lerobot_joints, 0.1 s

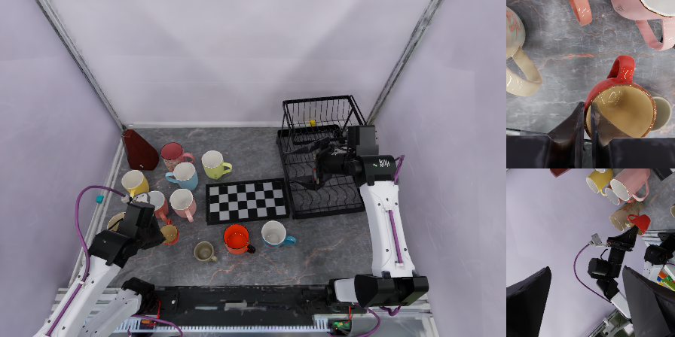R joints 1 83 97 -66 -44 77, 305 -151 359, 42 72 -56, -66 -18 -73, 73. L joints -19 47 46 -59 -12 -34, 180 260 139, 53 3 -85, 28 -95 14, 6. Camera -94 -40 981, 53 0 -85, 0 -100 0
{"right_j1.pos": 1.3, "right_j2.pos": 82.9, "right_j3.pos": 97.1, "right_j4.pos": -66.0, "right_j5.pos": -44.4, "right_j6.pos": 77.4, "right_grip.pos": 83, "left_j1.pos": -19.3, "left_j2.pos": 46.8, "left_j3.pos": 45.7, "left_j4.pos": -58.7, "left_j5.pos": -12.4, "left_j6.pos": -34.3, "left_grip.pos": 7}

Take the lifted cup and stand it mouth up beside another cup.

{"right_j1.pos": 1.3, "right_j2.pos": 82.9, "right_j3.pos": 97.1, "right_j4.pos": -66.0, "right_j5.pos": -44.4, "right_j6.pos": 77.4, "right_grip.pos": 83, "left_j1.pos": -19.7, "left_j2.pos": 45.5, "left_j3.pos": 37.9, "left_j4.pos": -53.4, "left_j5.pos": -14.0, "left_j6.pos": -32.8, "left_grip.pos": 0}
